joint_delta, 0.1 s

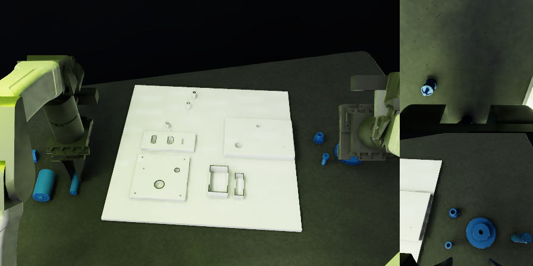R joints -27 84 44 -9 -12 -12, 322 -381 66, 67 -10 -73, -18 -98 -2, 52. L joints -11 137 112 -66 0 -1, 407 173 12, -1 0 -100, -17 -98 0, 12. Camera -131 12 717, 65 -12 -75, -19 -98 0

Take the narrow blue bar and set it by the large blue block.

R482519509522483471499 L500500500500500500488
